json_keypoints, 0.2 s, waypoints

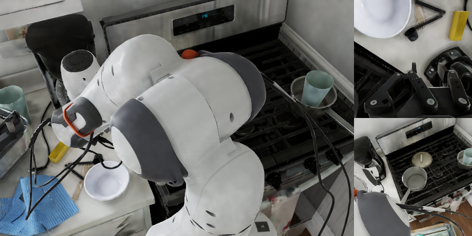R 480 217 136, 24 5 -97, 55 81 18, 45. Camera -243 115 969, 64 -14 -76, -22 -98 -1
{"arm": {"points": [450.9, 210.5, 251.9, 462.4, 190.3, 129.8, 498.0, 242.8, 141.5]}}

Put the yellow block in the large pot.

{"arm": {"points": [459.6, 254.7, 233.5, 471.6, 238.0, 110.8, 507.4, 290.6, 124.4]}}
